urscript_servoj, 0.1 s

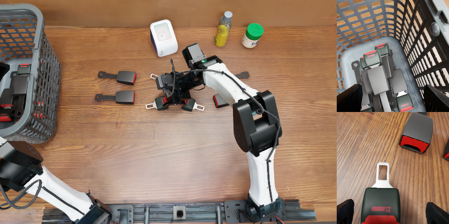R joints 21 132 101 -46 -45 -79, 409 38 66, -9 72 -69, 97 21 10, 68. L joints 43 124 144 -83 34 53, 412 503 297, 65 -16 -75, -30 -95 -6, 60. Camera 35 46 888, 35 -3 -94, -4 -100 1
servoj([0.3655, 2.3016, 1.7638, -0.8051, -0.7890, -1.3806]) # right
rq_move(78) # right
servoj([0.7557, 2.1630, 2.5053, -1.4535, 0.5911, 0.9224]) # left
rq_move(100) # left

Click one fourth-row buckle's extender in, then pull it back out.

servoj([0.7350, 2.1249, 2.6076, -1.5299, 0.6374, 0.9974]) # left
